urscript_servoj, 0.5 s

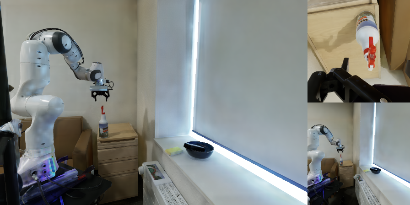R joints 15 2 3 -120 11 143 -26, 605 209 364, 30 21 -93, -57 82 1, 89. Camera -390 -822 528, 88 45 -12, 45 -89 2
servoj([0.2628, 0.0410, 0.0438, -2.1019, 0.1946, 2.4990, -0.4615])
rq_move(0)

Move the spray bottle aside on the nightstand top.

servoj([0.2580, 0.1514, 0.0607, -1.9817, 0.2569, 2.5256, -0.5806])
